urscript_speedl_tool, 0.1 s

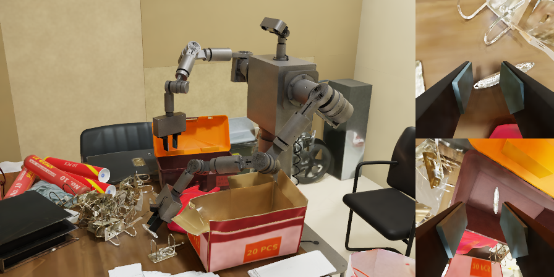R -171 730 1895, 0 100 -1, 77 0 63, 41. L -210 888 1471, -57 81 -15, -24 0 97, 33. Camera 934, 0 34 94, 100 0 0

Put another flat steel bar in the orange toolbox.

speedl(in_tool([0.000, 0.000, 0.000, 0.00, 0.00, 0.00]), a=5) # right
rq_move(132) # right
speedl(in_tool([-0.028, 0.002, 0.043, -0.03, 0.04, 0.03]), a=5) # left
rq_move(244) # left
